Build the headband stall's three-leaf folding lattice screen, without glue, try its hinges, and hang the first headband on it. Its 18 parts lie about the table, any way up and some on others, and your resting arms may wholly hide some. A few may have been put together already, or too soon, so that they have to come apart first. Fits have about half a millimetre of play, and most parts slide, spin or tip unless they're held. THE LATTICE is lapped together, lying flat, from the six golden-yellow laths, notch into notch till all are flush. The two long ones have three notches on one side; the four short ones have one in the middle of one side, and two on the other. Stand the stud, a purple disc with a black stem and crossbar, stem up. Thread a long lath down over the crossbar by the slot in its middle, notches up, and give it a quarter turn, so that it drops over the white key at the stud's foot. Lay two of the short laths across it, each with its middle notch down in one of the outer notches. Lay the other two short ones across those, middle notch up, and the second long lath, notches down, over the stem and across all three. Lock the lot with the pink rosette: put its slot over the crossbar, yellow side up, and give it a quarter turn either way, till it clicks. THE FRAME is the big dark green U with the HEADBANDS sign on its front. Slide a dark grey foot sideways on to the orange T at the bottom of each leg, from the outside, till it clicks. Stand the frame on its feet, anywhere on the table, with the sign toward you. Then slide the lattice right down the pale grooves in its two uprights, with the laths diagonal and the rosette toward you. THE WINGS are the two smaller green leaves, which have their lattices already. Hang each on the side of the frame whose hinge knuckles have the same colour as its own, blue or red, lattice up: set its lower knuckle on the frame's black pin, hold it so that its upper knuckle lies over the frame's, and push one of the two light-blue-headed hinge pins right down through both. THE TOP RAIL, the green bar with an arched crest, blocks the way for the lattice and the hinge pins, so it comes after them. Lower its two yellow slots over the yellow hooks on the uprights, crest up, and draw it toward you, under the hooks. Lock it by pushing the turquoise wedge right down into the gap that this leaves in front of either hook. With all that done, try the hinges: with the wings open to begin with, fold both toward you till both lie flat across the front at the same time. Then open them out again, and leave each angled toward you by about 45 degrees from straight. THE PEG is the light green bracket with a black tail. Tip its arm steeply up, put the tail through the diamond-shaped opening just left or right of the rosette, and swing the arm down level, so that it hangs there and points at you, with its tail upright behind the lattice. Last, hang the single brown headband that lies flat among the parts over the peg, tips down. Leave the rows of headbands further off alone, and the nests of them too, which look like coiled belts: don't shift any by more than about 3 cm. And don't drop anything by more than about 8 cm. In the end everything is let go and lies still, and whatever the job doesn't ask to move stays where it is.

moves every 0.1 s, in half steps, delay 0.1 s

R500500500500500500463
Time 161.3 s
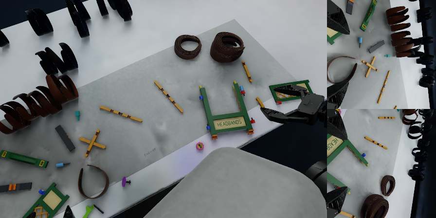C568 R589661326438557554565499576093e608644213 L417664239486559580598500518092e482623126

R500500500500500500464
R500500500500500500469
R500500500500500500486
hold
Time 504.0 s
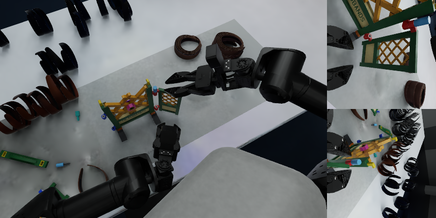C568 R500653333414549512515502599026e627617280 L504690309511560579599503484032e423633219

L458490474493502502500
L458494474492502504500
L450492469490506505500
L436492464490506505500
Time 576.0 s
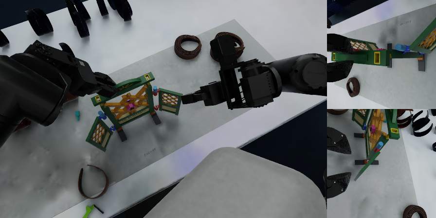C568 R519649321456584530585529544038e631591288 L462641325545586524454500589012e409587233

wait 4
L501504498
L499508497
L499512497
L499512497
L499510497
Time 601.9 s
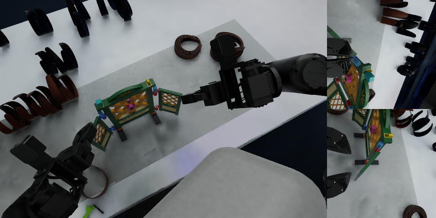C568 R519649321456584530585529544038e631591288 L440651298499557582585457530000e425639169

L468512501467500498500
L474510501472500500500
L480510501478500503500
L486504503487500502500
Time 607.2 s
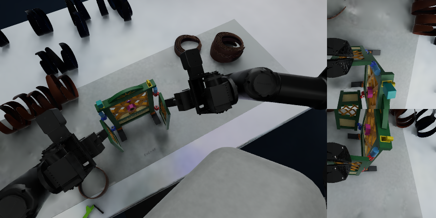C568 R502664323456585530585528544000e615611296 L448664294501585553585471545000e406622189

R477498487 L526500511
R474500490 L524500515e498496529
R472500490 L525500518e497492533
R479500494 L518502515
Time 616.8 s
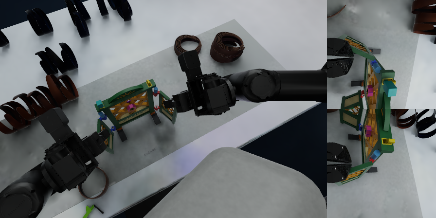C568 R502664322456585530585528545000e615604299 L448665295501585553585471545000e398603191

R509498510 L492496499
R509496510 L492496499
R507496509 L492496499
R507496509 L494496500
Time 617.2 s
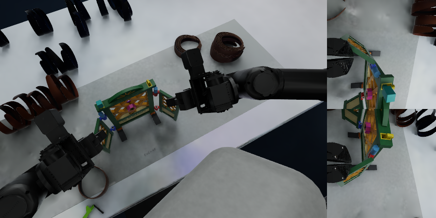C568 R504665324456585530585528545000e617602299 L446665294501585553585471545000e398602189

R506496506 L496496501
R505496504 L500494500
R502494505 L497494501
R502494505 L497494501
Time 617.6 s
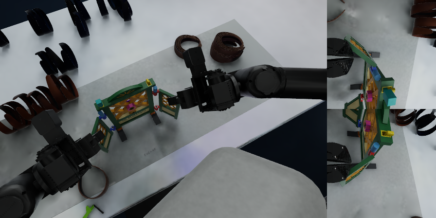C568 R505665325456585530585528545000e618602298 L444665293501585553585471545000e398601188

R504496508 L497494503
R504496508 L497494503
R505496508 L497494503
R504494508 L495496502
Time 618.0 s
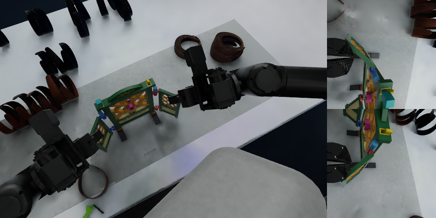C568 R505665326456585530585528545000e618601298 L443665293501585553585471545000e397600188

R504496508 L495496502
R504496508 L495494502
R505496508 L497494503
R502494507 L499494502
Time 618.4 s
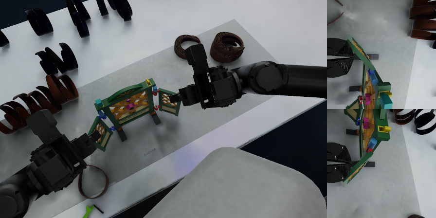C568 R506665328456585530585528545000e619601298 L441665294501585553585471545000e397600187

R499494504 L501494503
R498494499 L503494503
R498496499 L506494502
R498496499 L506494502
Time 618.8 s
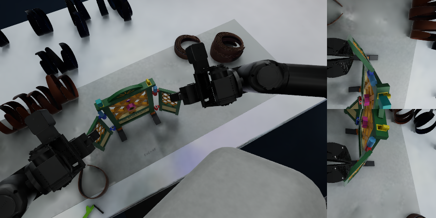C568 R507665328456585530585528544000e619600298 L440665294500585553585471545000e397600187

R498496499 L506494502
L506496502
L504498499
hold
hold
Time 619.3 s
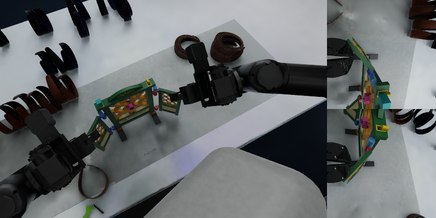C568 R506664328456585530585528544000e619600298 L441664294501584553585471544000e397600187

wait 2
R503490491 L503492492
R508482484 L505482485
R511480483 L504478482
R509484488 L502482488
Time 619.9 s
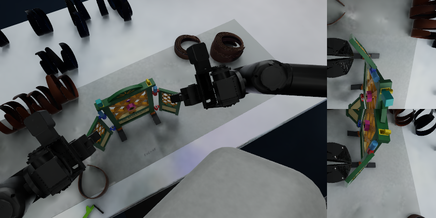C568 R507662326456585530585529545000e620599297 L442662292501585553585471544000e397599185

R510482491 L500480487
R513478494 L498476487
R515474495 L496474488
R515474495 L497476486
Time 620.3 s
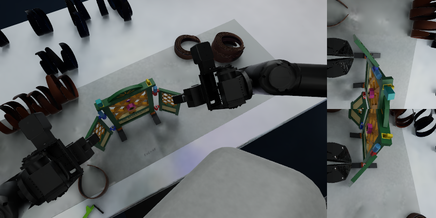C568 R509658323456585529585529545000e622597296 L443658289502585553585471544000e397596183

R510482497 L497482490
R506492500 L498492495
hold
hold
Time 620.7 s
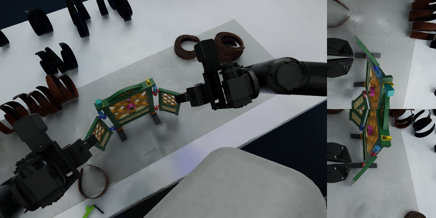C568 R510655323456585530585529544000e624595295 L443655287501584554585471544000e397594180

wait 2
L491504471501508503529
L485506443504518506529
L477510428504520508524
L485508454502510505509
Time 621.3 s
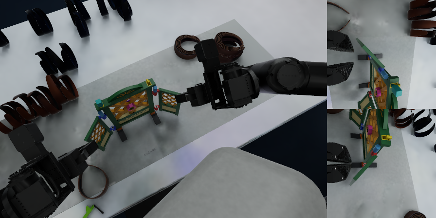C568 R511655323456585530585528544000e624595295 L441655281504583556589472536023e398589172

L485510454503510503500
L486516439505518504500
L474522425504518508500
L475526427502518505500
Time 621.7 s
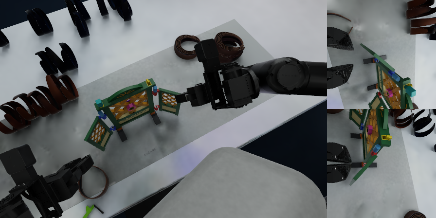C568 R511655323456585530585528544000e624595295 L438657271508580559594474524029e402580159

L474530426502520505500
L471532428504518506500
L472538430502518505500e541446457
L475544434503518503500e532454471
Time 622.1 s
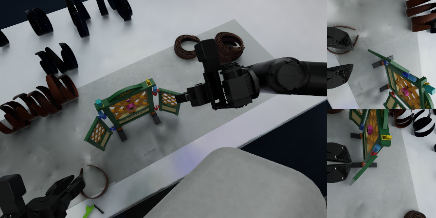C568 R511655323456585530585528544000e624595295 L433662258513578561597478507029e410570146

L473546435503518503500
L471550434502516505500
L471552440502516505500
L473554439501516503500
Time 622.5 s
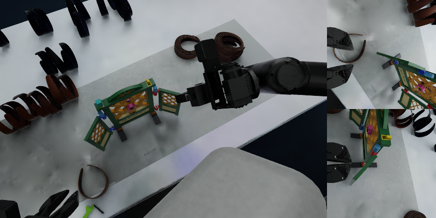C568 R511655323456585530585528544000e624595295 L428670246519576562598482491029e416564142

L472556443503518503500
L472560443503518503500
L476562444503518503500
L479562448502516505500
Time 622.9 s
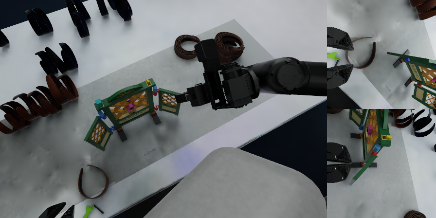C568 R511655323456585530585528544000e624595295 L422680236526574562596486476029e415565142

L481564448504518506500
L482564449505520504500
L490542464500510500500e480518520
L491542467499510502500e479520522
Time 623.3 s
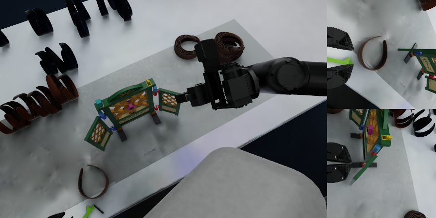C568 R511655323456585530585528544000e624595295 L418691228531572562593491463029e411571144

L491552465504518506500
L489562454504518506500
L493544466501510503500
L495538473499508502500
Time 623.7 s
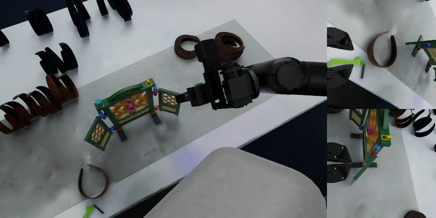C568 R511655323456585530585528544000e624595295 L417699222535571561588496453029e408577149

L497534478502510501500
L496534475501510503500
L497528478501508503500
L498522482500506500500
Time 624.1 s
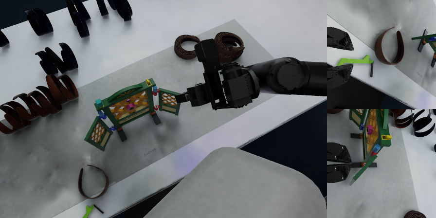C568 R511655323456585530585528544000e624595295 L416705218538571560585498448029e406582152

L499520485500506500500
L500516487
L500514487499504502500
L500514487
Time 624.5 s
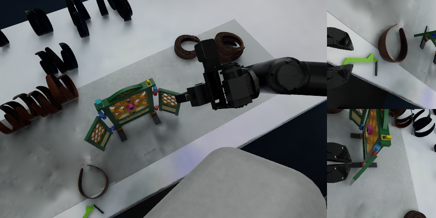C568 R511655323456585530585528544000e624595295 L415708216540570559583499445029e405585153

L499512491500502500500
L502512490500504500500
L502510490
L500506494
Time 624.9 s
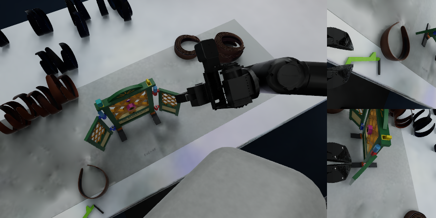C568 R511655323456585530585528544000e624595295 L415710215541570558582500443029e404587154

L501504496
L501504496
L501504496
L501502496
hold
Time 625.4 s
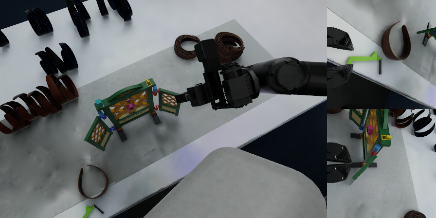C568 R511655323456585530585528544000e624595295 L415710214541570558582500443029e404588155

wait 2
L513508511
L523514523
L525512524
L515510523
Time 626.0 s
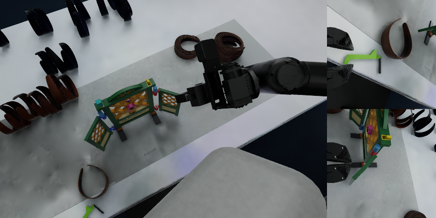C568 R511655323456585530585528544000e624595295 L418712216541571558582499443029e404589156

L508514518
L510512519
L504508512
L501506509
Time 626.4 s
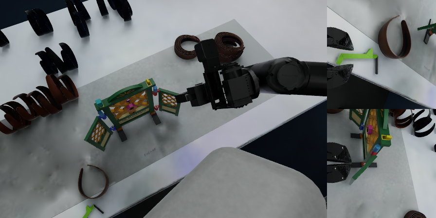C568 R511655323456585530585528544000e624595295 L420715219541571558582499443029e403591157

L501506509
L503508510
L503508510
L504508508
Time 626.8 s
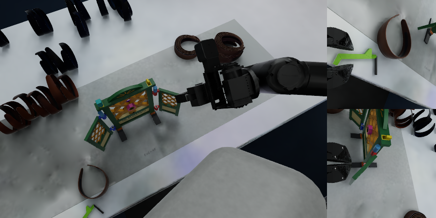C568 R511655323456585530585528544000e624595295 L421716220541570558582500442029e403592158

L502508507
L501504504
L499502502500498500471
L499500502500498500471
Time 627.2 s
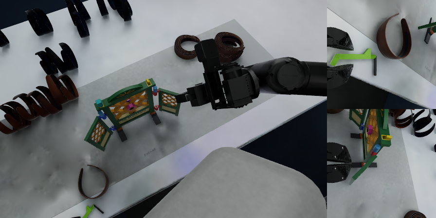C568 R511655323456585530585528544000e624595295 L421717221541570558582500443024e403593159

L502500501500500500481
L502500501500500500490
L499500502500500500490
L499500502500500500490
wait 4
L500462500498496495490
L499426502495492492490
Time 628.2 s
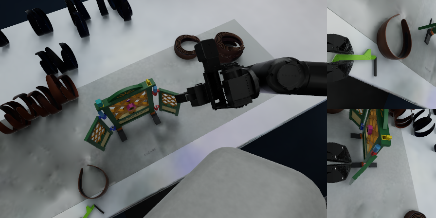C568 R511655323456585530585528544000e624595295 L422717221541571558582498443011e403592158

L496418511493482485490
L500428517491476478490
L508440520490476475490
L511444523490476475490
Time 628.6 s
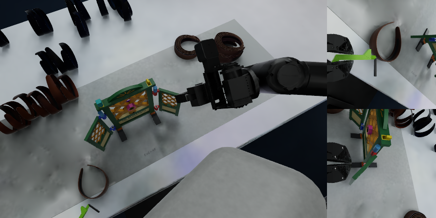C568 R511655323456585530585528544000e624595295 L422703222543569558588483456011e406581151

L517448530490476475490
L517452534489476477490
L522456540490476475490
L525458543490476475490e501480504
